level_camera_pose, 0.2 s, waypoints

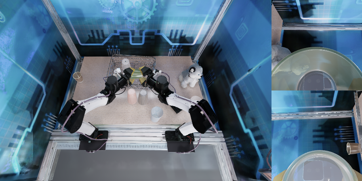R 26 687 530, -70 0 71, -1 100 -1, 85. L -18 689 529, 71 1 70, 1 -100 1, 71. Camera 957, 0 87 50, 100 0 0
R507672382430500571499600499085 L496672382571501570501400501071

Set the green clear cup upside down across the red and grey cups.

R505672383430499571498600500085 L496672382571501570501400501060
